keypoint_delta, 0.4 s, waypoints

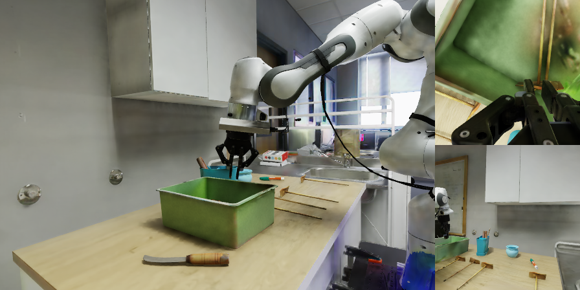R 47 141 770, -14 98 11, -98 -15 8, 17. Camera 292, 0 6 100, 100 4 0

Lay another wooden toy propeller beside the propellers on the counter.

R401598516582485497592510498
